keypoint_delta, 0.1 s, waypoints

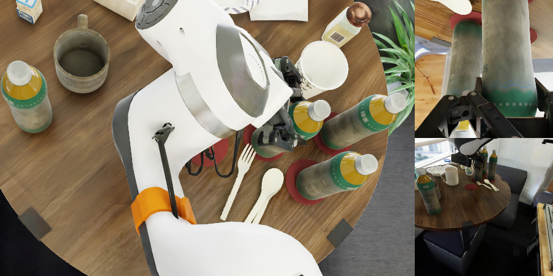R 324 706 205, 75 63 -18, 20 4 98, 60. Camera 848, 23 95 23, 97 -24 0

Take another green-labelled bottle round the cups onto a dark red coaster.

R498497508517493546500487468
